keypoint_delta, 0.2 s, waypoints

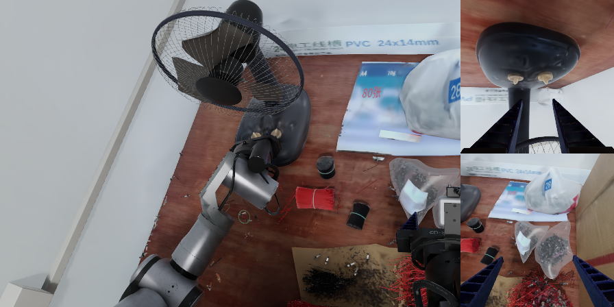R 118 759 235, 13 59 79, 99 -1 -15, 103. L -257 870 536, -9 71 70, -100 -5 -7, 47. Camera 984, -32 82 48, 93 36 0

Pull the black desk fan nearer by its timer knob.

L488498510499501495490495505
